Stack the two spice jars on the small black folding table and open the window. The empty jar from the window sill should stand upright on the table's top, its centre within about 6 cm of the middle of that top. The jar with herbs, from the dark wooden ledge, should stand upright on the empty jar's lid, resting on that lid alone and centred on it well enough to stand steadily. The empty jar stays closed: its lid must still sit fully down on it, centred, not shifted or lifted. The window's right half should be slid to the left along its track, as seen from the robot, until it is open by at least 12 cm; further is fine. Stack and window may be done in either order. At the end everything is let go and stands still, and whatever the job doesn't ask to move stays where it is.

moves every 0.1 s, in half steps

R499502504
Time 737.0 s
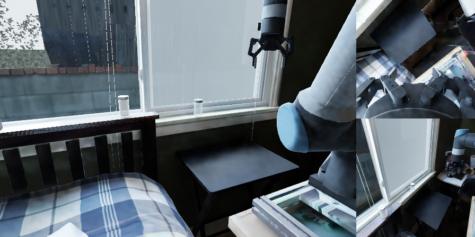C517 R582511440501600497596498472085

R498504513503498500500
R494510528506496499500
R489514542510494500500
R483522555512492501500
R479528564513488502500
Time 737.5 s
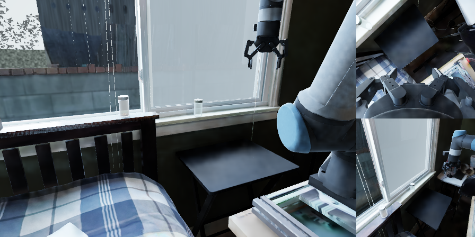C517 R580513449501600504597500475085

R473534575514486501500
R469538582517484500500
R464542588520484500500
R460544590522482501500
R453548589522482501500
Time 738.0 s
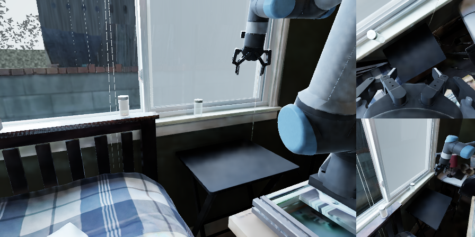C517 R572520469499598520599504488085

R447550587524480501500
R442552584524480501500
R440552580526480502500
R437554573524480501500
R433554565526480502500
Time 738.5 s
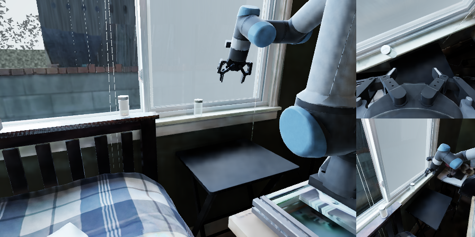C517 R559530488493591540600506504085

R432552557527480500500
R431552548526480502500
R433550539526480502500
R434548531524482501500
R437544520524482501500
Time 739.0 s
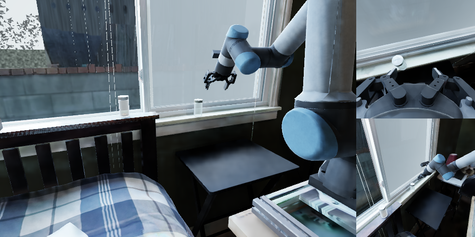C517 R544540499485580558598505520085

R440542513522484501500
R445538506522484501500
R452536501519486502500
R456532495517486500500
R463530492514488501500
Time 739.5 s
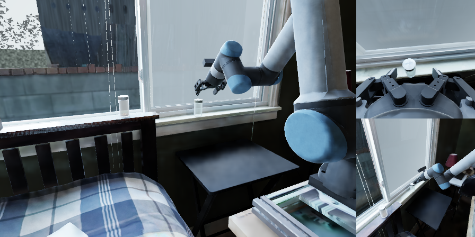C517 R533546501476569568595502531085

R467526490513490500500
R474522491509492502500
R482516491507494500500
R489514492
R496510492
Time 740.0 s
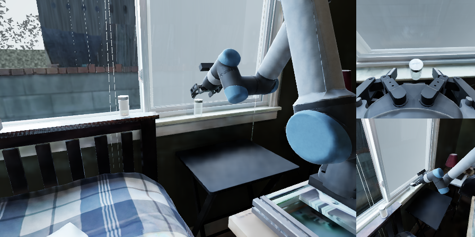C517 R528548500473564572593500536085

R499510494
R501508496
R501506496
R501504496
R500504497
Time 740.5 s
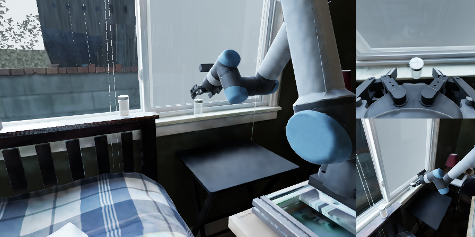C517 R528549500473564572593500536085

hold
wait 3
R499510504
R498518509
R499526514
R498526516
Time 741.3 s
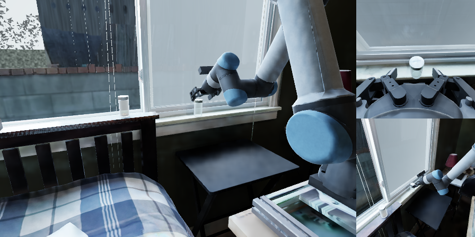C517 R527553501473565571593500536085

R498526519
R498526519
R498526519502500501495
R498526519502500501495
R500526520500500500494
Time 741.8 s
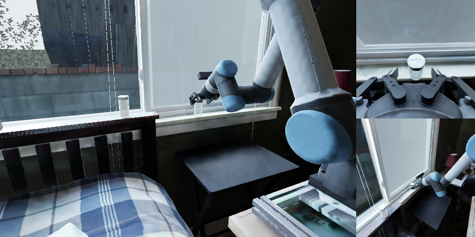C517 R527559504472564571593500536080

R500526520
R500526520
R497526520
R498520519502502501490
R498516519502502501490
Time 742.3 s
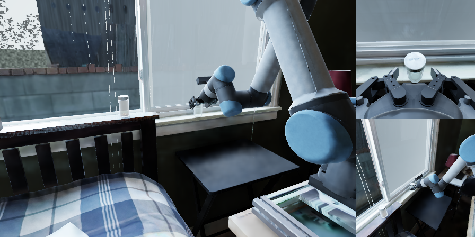C517 R526564507473564571593500536073

R498512516502500501482
R497512518500500500491
R498508513500500500460
R500504510500502500460
R501502506500500500460
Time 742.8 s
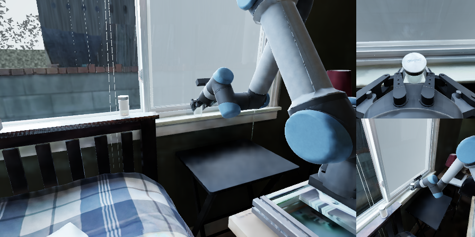C517 R526566510473564571593500536042

R501502506500500500460
R500502503500500500460
R500502503500500500460
R504490498500500500460
R508480493
